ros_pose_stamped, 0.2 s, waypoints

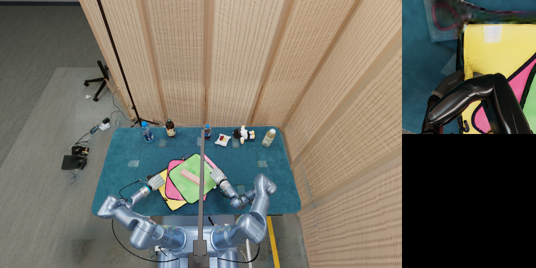R 393 -142 63, 0 0 -100, 75 66 0, 74, tips -34 87 122, -44 148 134, -48 85 91, -60 85 75, -70 83 58. L 373 285 14, 0 0 -100, 57 -82 0, 8, tips 26 98 107, 50 109 129, 49 82 88, 57 80 67, 73 82 57. Camera -132 4 1418, 55 -2 -83, -1 -100 1
right_pose: {position: {x: 0.3925, y: -0.1420, z: 0.0630}, orientation: {x: -0.410, y: -0.912, z: 0.000, w: 0.002}}
right_gripper: {position: 0.0735}
right_thumb: {thumb_x: -0.0337, thumb_y: 0.0875, thumb_z: 0.1216}
right_index: {index_x: -0.0437, index_y: 0.1477, index_z: 0.1344}
right_middle: {middle_x: -0.0481, middle_y: 0.0854, middle_z: 0.0911}
right_ring: {ring_x: -0.0601, ring_y: 0.0847, ring_z: 0.0755}
right_little: {little_x: -0.0703, little_y: 0.0828, little_z: 0.0579}
left_pose: {position: {x: 0.3726, y: 0.2854, z: 0.0141}, orientation: {x: 0.954, y: 0.300, z: 0.000, w: 0.001}}
left_gripper: {position: 0.0077}
left_thumb: {thumb_x: 0.0264, thumb_y: 0.0977, thumb_z: 0.1066}
left_index: {index_x: 0.0497, index_y: 0.1088, index_z: 0.1286}
left_middle: {middle_x: 0.0491, middle_y: 0.0823, middle_z: 0.0875}
left_ring: {ring_x: 0.0567, ring_y: 0.0804, ring_z: 0.0668}
left_little: {little_x: 0.0733, little_y: 0.0818, little_z: 0.0568}

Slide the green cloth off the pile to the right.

right_pose: {position: {x: 0.3742, y: -0.1403, z: 0.0407}, orientation: {x: -0.425, y: -0.905, z: -0.001, w: 0.001}}
right_gripper: {position: 0.0833}
right_index: {index_x: -0.0437, index_y: 0.1480, index_z: 0.1344}
left_gripper: {position: 0.0000}
left_thumb: {thumb_x: 0.0265, thumb_y: 0.0976, thumb_z: 0.1067}
left_index: {index_x: 0.0497, index_y: 0.1087, index_z: 0.1286}
